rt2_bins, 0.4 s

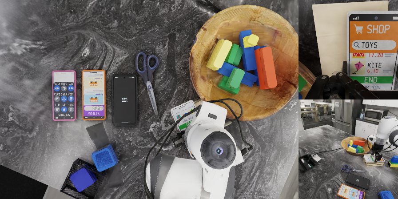R 437 48 77, 1 -1 -100, -62 78 -1, 76. Camera 499 204 972, -1 -1 -100, 25 -97 0

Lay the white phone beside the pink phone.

0 134 167 127 128 129 112 151
